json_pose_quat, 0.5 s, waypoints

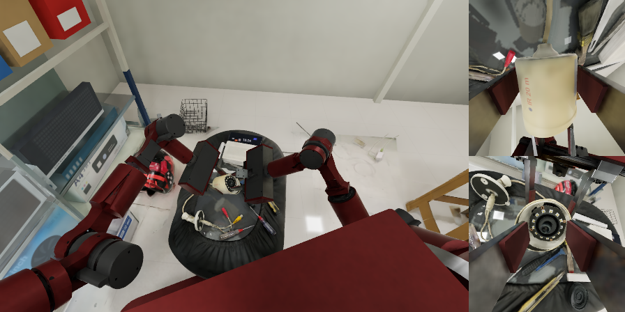R 478 -183 129, 47 46 -75, 87 -37 32, 42. L 514 -144 85, -23 -56 -80, 77 -60 20, 62. Base. Head -20 49. Camera 90 -22 730, 62 -24 -75, -34 -94 2
{"right": {"position": [0.478, -0.183, 0.129], "rotation": [0.047, -0.751, -0.560, -0.347], "gripper": 0.042}, "left": {"position": [0.514, -0.144, 0.085], "rotation": [0.221, 0.865, 0.388, -0.230], "gripper": 0.062}, "base": [0.000, 0.000, 0.000], "head": [-0.345, 0.858]}

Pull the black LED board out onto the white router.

{"right": {"position": [0.487, -0.174, 0.118], "rotation": [0.045, -0.750, -0.560, -0.349], "gripper": 0.041}, "left": {"position": [0.512, -0.144, 0.083], "rotation": [0.221, 0.865, 0.388, -0.231], "gripper": 0.021}, "head": [-0.344, 0.855]}
